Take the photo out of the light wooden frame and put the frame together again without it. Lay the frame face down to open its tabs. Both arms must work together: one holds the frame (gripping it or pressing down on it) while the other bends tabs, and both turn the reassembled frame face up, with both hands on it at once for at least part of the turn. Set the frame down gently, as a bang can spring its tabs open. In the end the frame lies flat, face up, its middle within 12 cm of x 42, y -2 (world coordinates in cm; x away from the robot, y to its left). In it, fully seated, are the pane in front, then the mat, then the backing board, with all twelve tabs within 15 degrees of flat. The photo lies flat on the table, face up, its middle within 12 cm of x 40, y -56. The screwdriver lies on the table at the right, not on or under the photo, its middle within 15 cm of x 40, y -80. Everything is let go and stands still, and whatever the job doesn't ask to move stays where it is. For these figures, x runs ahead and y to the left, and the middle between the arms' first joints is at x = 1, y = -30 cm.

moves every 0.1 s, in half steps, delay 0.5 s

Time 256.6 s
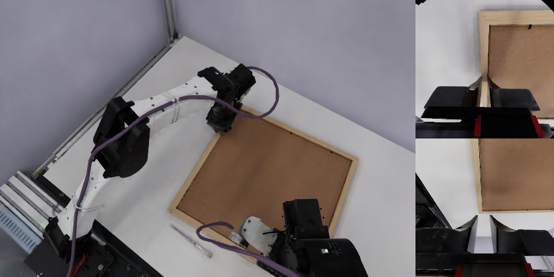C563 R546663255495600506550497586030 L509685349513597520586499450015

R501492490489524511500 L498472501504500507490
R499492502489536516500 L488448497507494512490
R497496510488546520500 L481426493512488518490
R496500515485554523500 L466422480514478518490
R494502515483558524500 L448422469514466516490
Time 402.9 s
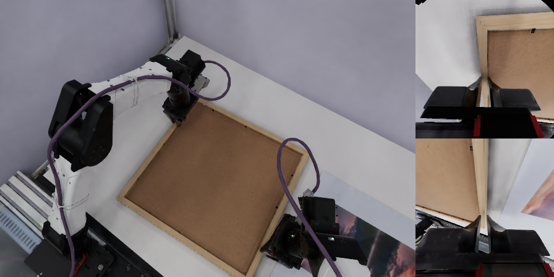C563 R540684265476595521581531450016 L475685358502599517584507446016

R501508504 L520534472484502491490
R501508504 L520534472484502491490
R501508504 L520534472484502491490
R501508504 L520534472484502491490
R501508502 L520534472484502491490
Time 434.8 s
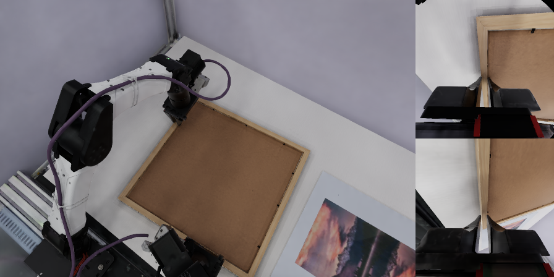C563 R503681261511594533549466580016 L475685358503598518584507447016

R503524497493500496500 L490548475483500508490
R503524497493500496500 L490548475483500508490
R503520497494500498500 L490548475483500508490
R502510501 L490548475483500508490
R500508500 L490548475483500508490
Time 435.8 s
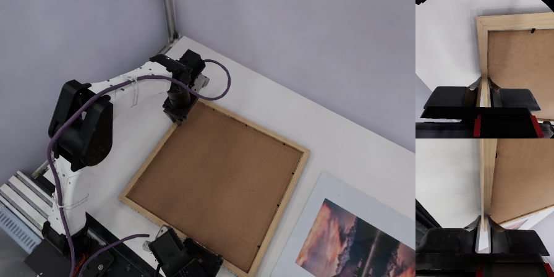C563 R504684261513594532548466581016 L475685358503598518584507447016

R527510538506504493500 L490548475483500508490
R532506550511506491500 L490548475483500508490
R531502552515506490500 L488548474483500508490
R531498552518504488500 L488548474483502508490
R531500552518504488500 L489548472483502508490
R529500552518504488500 L491548473483502508490
R521512531503502497500 L491548473483502508490
R509522511489500503500 L489548472483502508490
R505524505474498512500 L489548472483502508490
R502522499461498520500 L489548472483502508490
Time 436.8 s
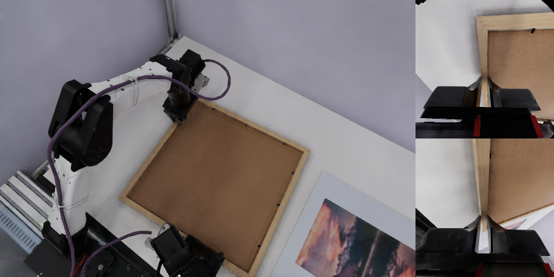C563 R505684262515594532548465580016 L475685358503598518585507447016

R499522489453498527500 L489548472483502508490
R495524480450496530500 L489548472483502508490
R492526477453496527500 L489548472483502508490
R488528476454494525500 L489548472483502508490
R490530476464494519500 L489548472483502508490
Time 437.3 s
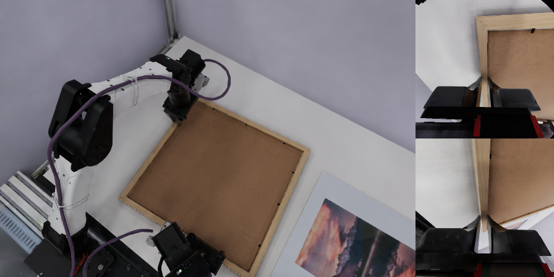C563 R505685262511597523551474582017 L475685358503598518585507447016

R490530476471494515500 L489548472483502508490
R491514487484494512514 L489548472483502508490
R492498498493494511514 L489548472483502508490
R501484496494494509511 L489548472483502508490
R512470501498494506500 L489548472483502508490
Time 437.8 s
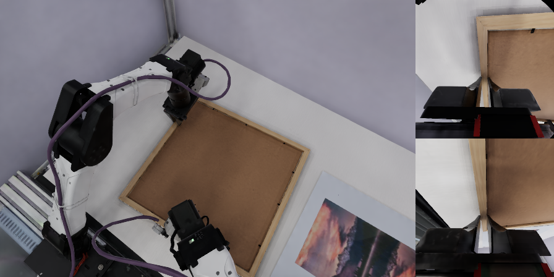C563 R505685263501600506554494584017 L475685358503598518585507447016

R520454501498494506500 L489548472483502508490
R526440503498496506500 L489548472483502508490
R520440501500496506500 L489548472483502508490
R507442504502494507500 L489548472483502508490
R500452500502494507500 L489548472483502508490
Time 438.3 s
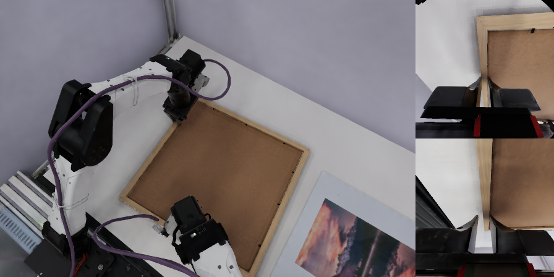C563 R504685261499600503553499585030 L475685358503598518585507447016

R498460501502494507500 L489548472483502508490
R498464501502494507500 L489548472483502508490
R496464501502494507500 L489548472483502508490
R495466503504496507500 L489548472483502508490
R496474501502498507500 L489548472483502508490
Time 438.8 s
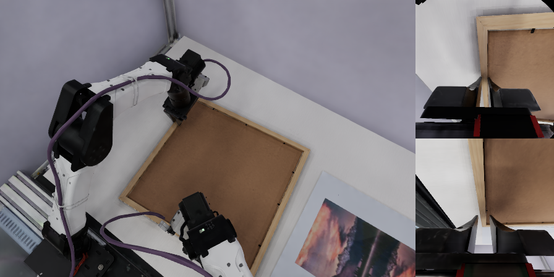C563 R508682262499600501553499585031 L475685358503598518585507447016

R498490499 L489548472483502508490
L489548472483502508490
R501508498 L489548472483502508490
R501508498 L489548472483502508490
R500508500 L489548472483502508490
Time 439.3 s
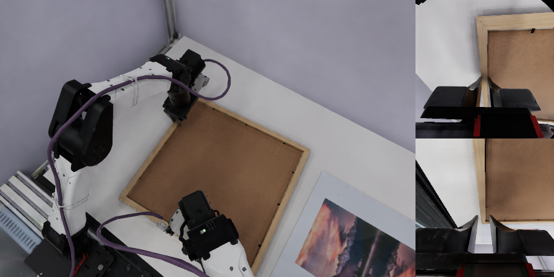C563 R508677262497600503551499586031 L475685358503598518585507447016

R500506500 L489548472483502508490
R500506500 L489548472483502508490
R500506500 L489548472483502508490
R500506500 L489548472483502508490
R500506500 L489548472483502508490
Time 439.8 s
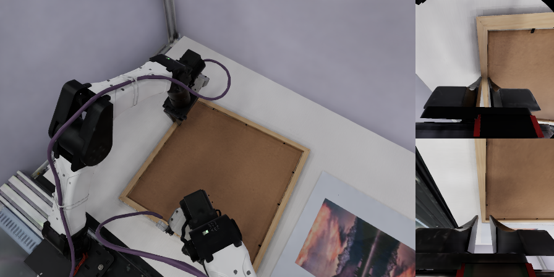C563 R507676262496600502551500586031 L475685358503598518585507447016

R500506500 L489548472483502508490
R500506500 L489548472483502508490
R500506500 L489548472483502508490
R500506500 L489548472483502508490
R500506500 L489548472483502508490
L489548472483502508490
L489548472483502508490
L489548472483502508490
L489548472483502508490
R476490512509500496500 L489548472483502508490
R449478526518500495500 L489548472483502508490
R427466538525500492500 L489548472483502508490
R437470533522500494500 L489548472483502508490
R440482531525502490500 L489548472483502508490
R445498533526506488500 L489548472483502508490
R436504543531506486500 L489548472483502508490
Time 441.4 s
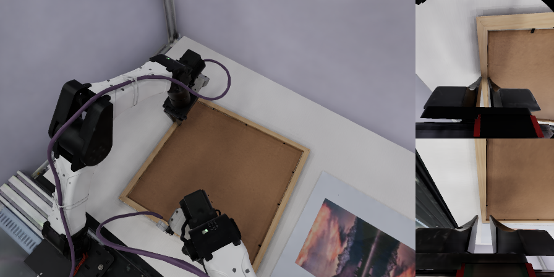C563 R504676263497600505551498586031 L475685358503598518585507447016

R437502541530504490500 L489548472483502508490
R444502537527504493500 L489548472483502508490
R459502536524506494500 L489548472483502508490
R465504536524508496500 L489548472483502508490
R466506532522506496500 L489548472483502508490
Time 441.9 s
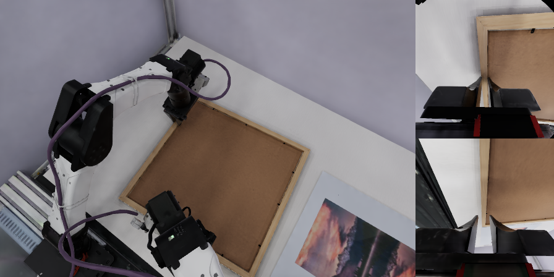C563 R491675268501599517548485587031 L475685358503598518585507447016

R468502526519504497500 L489548472483502508490
R470498525518504497500 L489548472483502508490
R473494524517504498500 L489548472483502508490
R477494523517504498500 L489548472483502508490
R478496521517504498500 L489548472483502508490
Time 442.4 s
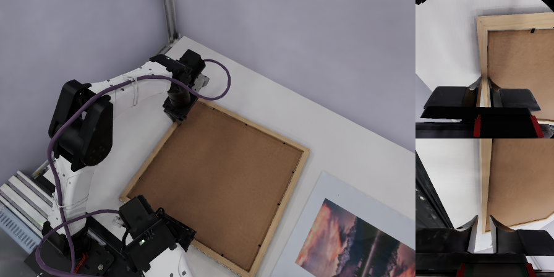C563 R485678272504597525547476585031 L475685358503598518585507447016

R476496520515504498500 L489548472483502508490
R481494518515504500500 L489548472483502508490
R483492516513504499500 L489548472483502508490
R491488512510504501500 L489548472483502508490
R493488511511504499500 L489548472483502508490
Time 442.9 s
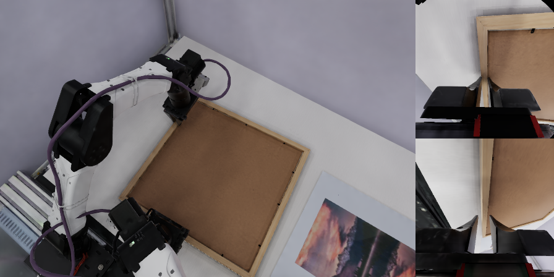C563 R481680274506595529547471584031 L475685358503598518585507447016

R491488510510502501500 L489548472483502508490
R491488510510502501500 L489548472483502508490
R492490508508502500500 L489548472483502508490
R494490507506502500500 L489548472483502508490
R496492505 L489548472483502508490
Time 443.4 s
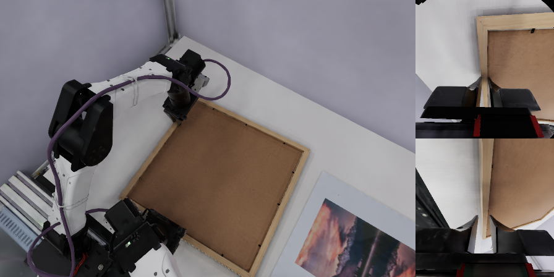C563 R480680274506595531547470583031 L475685358503598518585507447016

R499494504 L489548472483502508490
L489548472483502508490
L489548472483502508490
L489548472483502508490
R501502498498500499485 L489548472483502508490
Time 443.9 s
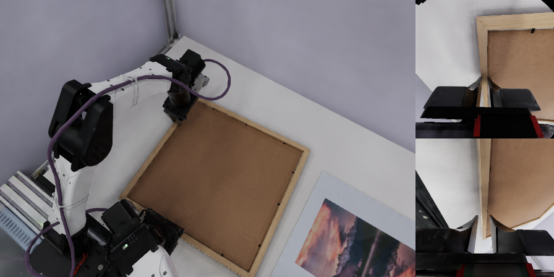C563 R479679276507594535548466581031 L475685358503598518585507447016

R501506498496498501485 L489548472483502508490
R501514498496498499489 L489548472483502508490
R501520496 L489548472483502508490
R501522496494500498500 L489548472483502508490
R501528496494500498500 L489548472483502508490
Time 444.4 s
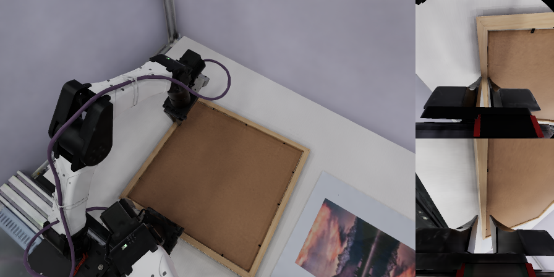C563 R479679276507593535548466581028 L475685358503598518585507447016

R501532496492500498500 L489548472483502508490
R501526496494500498500 L489548472483502508490
R501524496 L489548472483502508490
R501524498496500499500 L489548472483502508490
R501522498 L489548472483502508490
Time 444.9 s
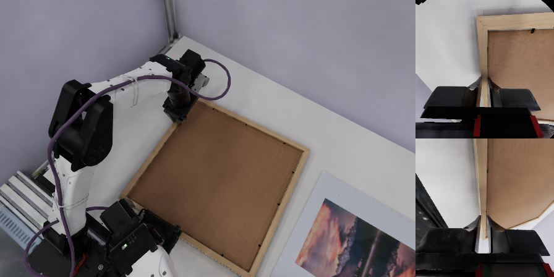C563 R479680276508594535548466581016 L475685358503598518585507447016

R501520496 L489548472483502508490
R504518495 L489548472483502508490
R504514495 L489548472483502508490
R504512495 L489548472483502508490
R504514495 L489548472483502508490
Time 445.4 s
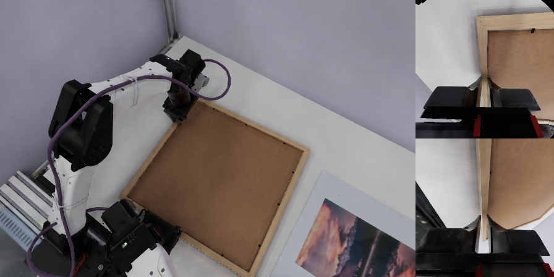C563 R478682276508594534548466581016 L475685358503598518585507447016

R504512495 L489548472483502508490
R504512495 L489548472483502508490
R504510495 L489548472483502508490
R504508495 L489548472483502508490
R501506496 L489548472483502508490
R501506496 L489548472483502508490
R501506496 L489548472483502508490
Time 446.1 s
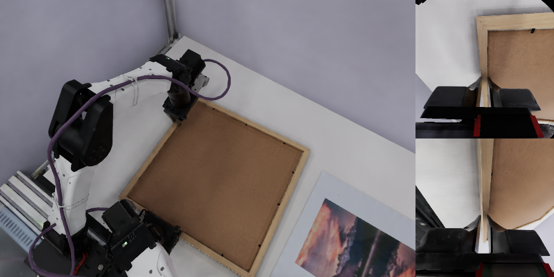C563 R478683276509594533548467581016 L475685358503598518585507447016

R501506496 L489548472483502508490
R503506497 L489548472483502508490
R503506497 L489548472483502508490
R503504497 L489548472483502508490
R501504496 L489548472483502508490
R501504496 L489548472483502508490
R501504496 L489548472483502508490
R503504497 L489548472483502508490
R509520490492500498500 L489548472483502508490
R517538484486502496500 L489548472483502508490
R526532503493502494500 L489548472483502508490
R535526522500504492500 L489548472483502508490
R544520535505506489500 L489548472483502508490
R551516547508506486500 L489548472483502508490
R554514554512508485500 L489548472483502508490
R560510560517510482500 L489548472483502508490
R558512560517510482500 L489548472483502508490
R556512555515508483500 L489548472483502508490
R539522531503504490500 L489548472483502508490
R524532511488502497500 L489548472483502508490
R519534505474500505500 L489548472483502508490
R515536500461500514500 L489548472483502508490
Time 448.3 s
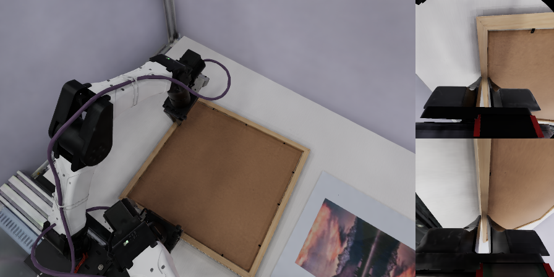C563 R479684277509594534548466581016 L475685358503598518585507447016

R511536491451498520500 L489548472483502508490
R505538481448496523500 L489548472483502508490
R502536478451494520500 L489548472483502508490
R499538475454494516500 L489548472483502508490
R499538475464494511500 L489548472483502508490
R499540475471494507500 L489548472483502508490
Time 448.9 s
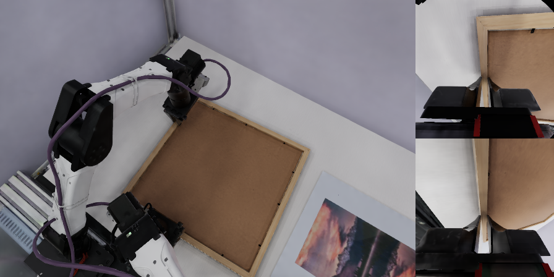C563 R479684277502598521552481583017 L475685358503598518585507447016

R499518487486492505515 L489548472483502508490
R500494500495494505515 L489548472483502508490
R506482500495494503511 L489548472483502508490
R515468506 L489548472483502508490
R523452508 L489548472483502508490
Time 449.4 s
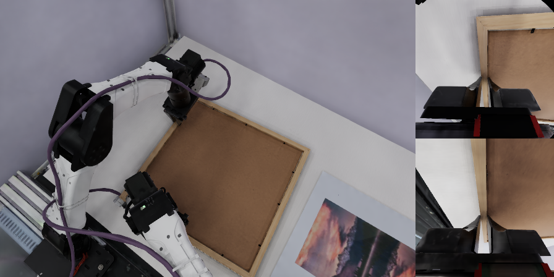C563 R479684277494600507553497585019 L475685358503598518585507447016

R529438508 L489548472483502508490
R520438512504494501500 L489548472483502508490
R512446509506492502500 L489548472483502508490
R504452509507492504500 L489548472483502508490
R501454511507492504500 L489548472483502508490
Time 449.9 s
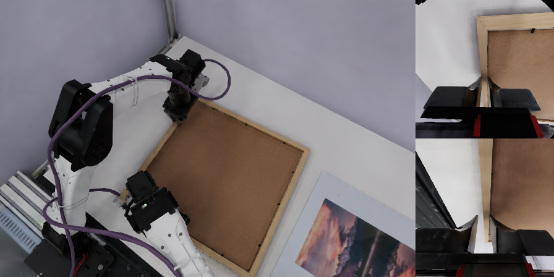C563 R480684276493600503553502585031 L475685358503598518585507447016

R499454510507494504500 L489548472483502508490
R499454510507494504500 L489548472483502508490
R499456512509494505500 L489548472483502508490
R500464508507496504500 L489548472483502508490
R500470506505498504500 L489548472483502508490
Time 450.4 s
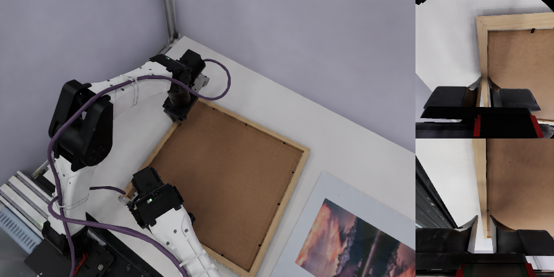C563 R482682276494600501553502585031 L475685358503598518585507447016

R501476504505500504500 L489548472483502508490
R498484506 L489548472483502508490
R499496502 L489548472483502508490
R498504499 L489548472483502508490
R498508499 L489548472483502508490
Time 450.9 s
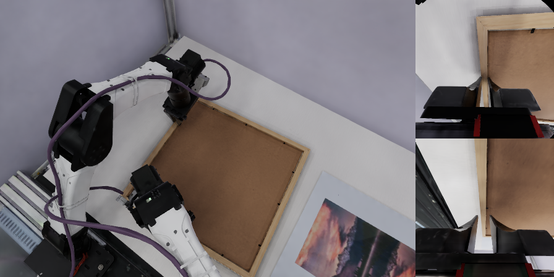C563 R482678277493600503551501586031 L475685358503598518585507447016

R500508500 L489548472483502508490
R500508500 L489548472483502508490
R500508500 L489548472483502508490
R500508500 L489548472483502508490
R500508500 L489548472483502508490
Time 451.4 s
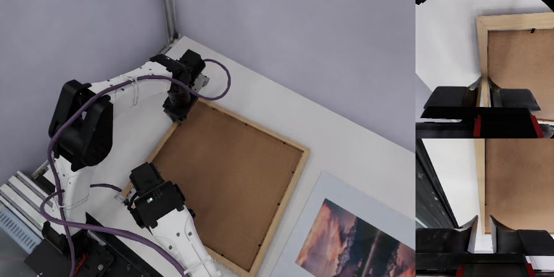C563 R482676277491600505551500586031 L475685358503598518585507447016

R498508499 L489548472483502508490
R498508499 L489548472483502508490
R500508500 L489548472483502508490
R500508500 L489548472483502508490
R501508498 L489548472483502508490
R501506498 L489548472483502508490
R501506496 L489548472483502508490
R501506496 L489548472483502508490
R501506496 L489548472483502508490
R501504498 L489548472483502508490
L489548472483502508490
L489548472483502508490
L489548472483502508490
R481484507512498508500 L489548472483502508490
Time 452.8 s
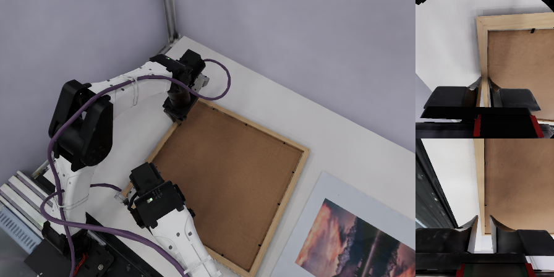C563 R482676277491600505551500586031 L475685358503598518585507447016

R463466515527496516500 L489548472483502508490
R446462523539494523500 L489548472483502508490
R431448531550492528500 L489548472483502508490
R418444542559492535500 L489548472483502508490
R414452549563494536500 L489548472483502508490
R419466553563496534500 L489548472483502508490
R422468557563496534500 L489548472483502508490
